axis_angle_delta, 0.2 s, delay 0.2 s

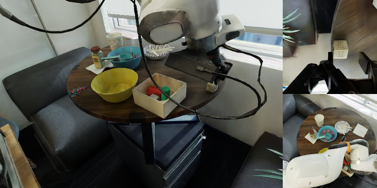R 702 -373 62, 42 0 -91, 4 100 1, 51. Camera 230 -574 386, 51 61 -61, 71 -70 -12

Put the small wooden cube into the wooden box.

position: 0.7 -0.2 -0.7; rotation: -0.42 0.01 0.91 1.6; gripper: 5.0
